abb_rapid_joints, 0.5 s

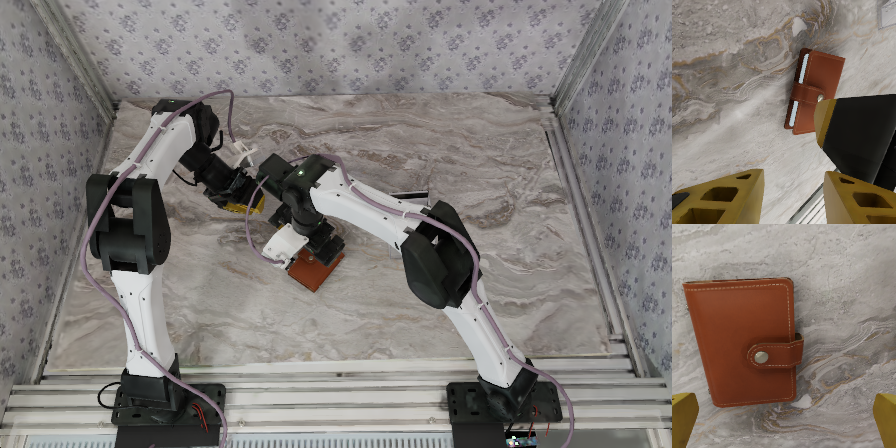R joints 50 131 115 -68 -1 -91, 300 59 80, 6 9 -99, 62 78 11, 92. L joints -8 124 105 -86 38 22, 352 162 126, -26 -59 -76, -30 -70 64, 28. Camera -166 -7 970, 50 0 -87, 0 -100 -1
T_ROB_R: MoveAbsJ [50.2,130.7,115.5,-68.4,-0.9,-90.7], vmax, fine, tool0;
T_ROB_R: g_MoveTo 91.7;
T_ROB_L: MoveAbsJ [-7.8,123.7,105.1,-85.8,38.0,21.7], vmax, fine, tool0;
T_ROB_L: g_MoveTo 28.0;

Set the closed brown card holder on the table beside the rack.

T_ROB_R: MoveAbsJ [50.7,134.8,116.7,-72.3,0.2,-91.2], vmax, fine, tool0;
T_ROB_R: g_MoveTo 92.6;
T_ROB_L: g_MoveTo 27.7;
